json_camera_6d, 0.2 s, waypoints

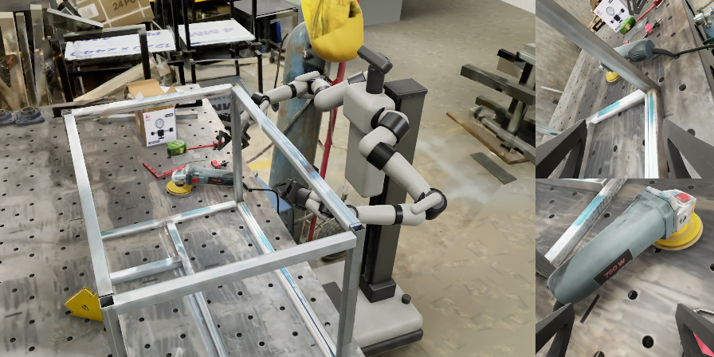R -161 -114 2111, -48 83 -29, -75 -22 63, 80. L 49 39 1787, -66 -21 72, 62 40 68, 60. Camera 1217, 0 -83 -56
{"right": {"position": [-0.161, -0.114, 2.111], "rotation": [-0.459, -0.520, -0.721, -0.746, -0.216, 0.630], "gripper": 0.080}, "left": {"position": [0.049, 0.039, 1.787], "rotation": [0.431, -0.893, 0.130, 0.618, 0.397, 0.679], "gripper": 0.060}}

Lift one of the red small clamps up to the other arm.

{"right": {"position": [-0.182, -0.119, 2.115], "rotation": [-0.581, -0.556, -0.595, -0.615, -0.179, 0.768], "gripper": 0.080}, "left": {"position": [0.037, 0.029, 1.802], "rotation": [0.404, -0.914, 0.035, 0.660, 0.317, 0.681], "gripper": 0.060}}
